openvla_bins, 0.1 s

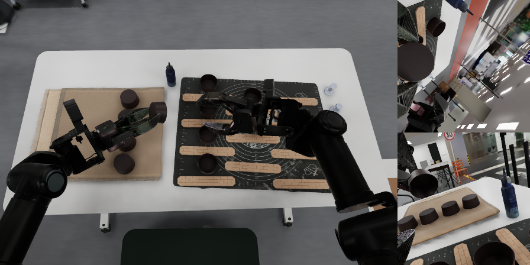R -5 -52 782, -92 -6 39, 26 65 72, 84. L -122 -56 775, 83 -46 31, 48 32 -82, 58. Camera 854, 2 -38 -93

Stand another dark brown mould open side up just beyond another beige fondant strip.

124 126 122 123 119 134 230 133 127 121 130 136 123 130
